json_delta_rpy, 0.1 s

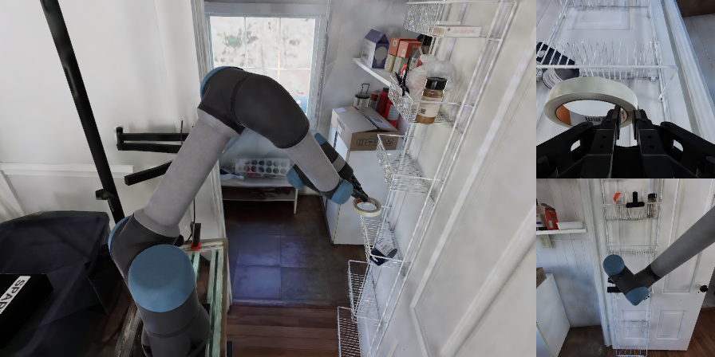R 598 428 79, 69 -19 -70, 25 97 -1, 13. Camera 167 -381 672, 8 85 -53, 100 -8 2

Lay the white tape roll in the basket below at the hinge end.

{"arm": {"position": {"x": 5.9, "y": -0.4, "z": -2.5}, "rotation": {"roll": 0.6, "pitch": 0.8, "yaw": 0.4}, "grip": 0.00}}
